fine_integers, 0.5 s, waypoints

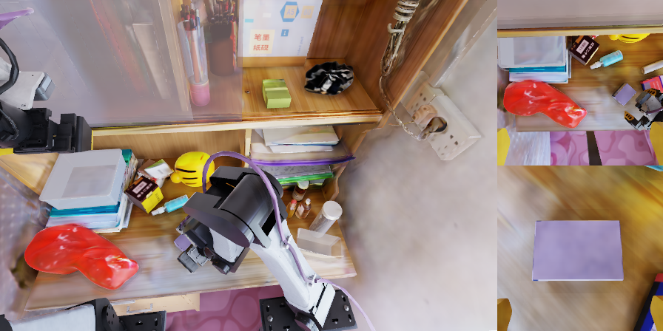R 226 53 63, 41 42 -81, 72 -69 1, 91. L 275 256 481, 45 2 -89, 1 -100 -1, 93. Camera -40 -34 807, 60 -11 -79, -11 -99 6
22632,5296,6306,-25518,-10948,-8422,9127,27512,25624,48054,-30444,-184,-7179,9261

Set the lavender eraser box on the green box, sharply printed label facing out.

23328,6112,7004,-25239,-10728,-9020,9224,27401,25450,48833,-30383,-216,-7651,9300
